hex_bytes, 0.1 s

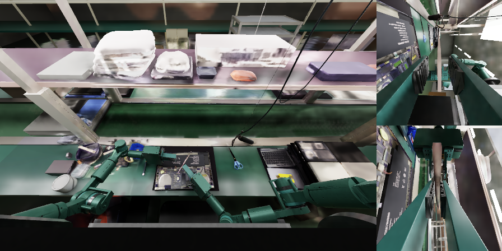R -19 675 257, -64 -4 77, 5 -100 -2, 9. L -87 671 317, 100 6 -7, 6 -100 -1, 29. Base. Camera 821, 0 77 64, 100 0 0

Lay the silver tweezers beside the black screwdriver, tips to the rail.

7FC802803800800800FFF8008008008008008009ED800800800
